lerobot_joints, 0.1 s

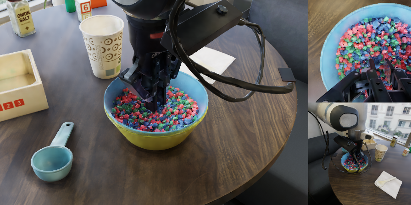R joints 1 7 0 -115 0 121 -7, 570 16 62, -3 0 -100, -13 99 0, 21. Camera 231 315 442, 57 -50 -65, -66 -75 0
{"j1.pos": 1.5, "j2.pos": 6.6, "j3.pos": 0.1, "j4.pos": -115.0, "j5.pos": -0.3, "j6.pos": 120.6, "j7.pos": -6.7, "grip.pos": 24}

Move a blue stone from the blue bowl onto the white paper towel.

{"j1.pos": 1.0, "j2.pos": 4.6, "j3.pos": -0.2, "j4.pos": -111.2, "j5.pos": -0.2, "j6.pos": 116.3, "j7.pos": -8.0, "grip.pos": 0}
